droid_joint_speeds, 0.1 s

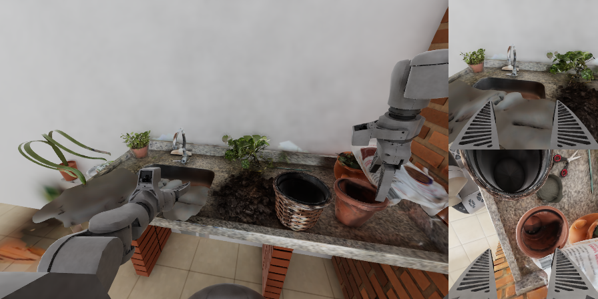R joints 51 -74 -138 -111 8 -59 77, 230 -470 243, 9 -19 -98, 89 -43 17, 119. L joints 108 0 1 -151 0 62 0, 288 214 185, 92 -3 -40, -2 -100 1, 119. Base. Camera -237 23 608, 89 0 -46, 0 -100 1

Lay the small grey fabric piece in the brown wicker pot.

[0.00, 0.00, 0.00, 0.00, 0.00, 0.00, 0.00, 0.01, 0.00, 0.00, 0.00, 0.00, 0.00, 0.00, 0.00, 0.01, 0.048, 0.017, 0.01]
